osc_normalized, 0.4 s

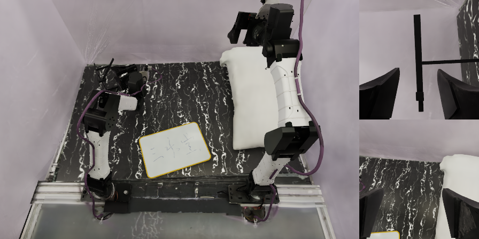R 486 -238 419, 91 28 -30, 22 -95 -21, 90. L 536 313 167, 80 60 -3, -4 1 -100, 56. Camera -187 -30 926, 51 3 -86, 1 -100 -3

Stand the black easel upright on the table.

[0.000, 0.000, 0.000, 0.000, 0.000, 0.000, -1.00, -0.001, -0.001, 0.005, 0.000, 0.004, -0.007, -0.23]
